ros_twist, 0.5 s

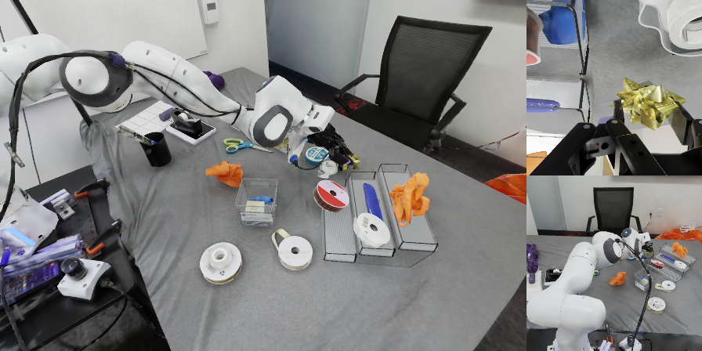R 846 -349 67, 51 -49 -71, 66 75 -4, 47. Camera 301 -730 599, 38 63 -68, 81 -58 -8

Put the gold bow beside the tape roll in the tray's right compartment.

twist: {linear: {x: -0.008, y: 0.096, z: 0.029}, angular: {x: 0.02, y: 0.07, z: 0.33}}
gripper: {position: 0.046}
